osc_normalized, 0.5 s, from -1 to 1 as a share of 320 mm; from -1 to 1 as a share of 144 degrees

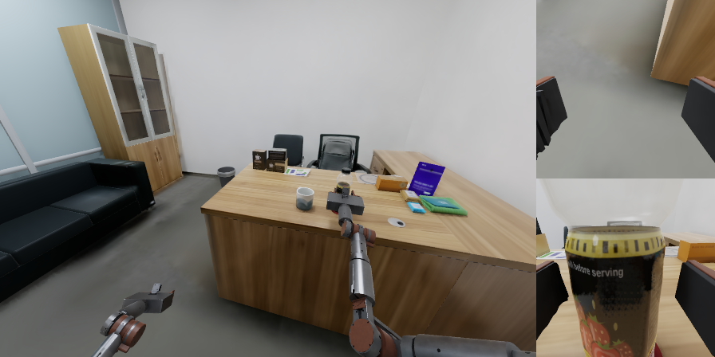R 918 -368 122, 94 -33 0, -33 -94 -1, 72. L 666 466 -247, 75 2 -67, 0 -100 -4, 72. Base. Camera 139 2 550, 91 0 -41, 0 -100 0

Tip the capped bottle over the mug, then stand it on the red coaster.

[-0.060, 0.021, 0.015, 0.000, 0.000, 0.000, -1.00, 0.000, 0.000, 0.000, 0.000, 0.000, 0.000, -0.99, 0.000, 0.000, 0.000]
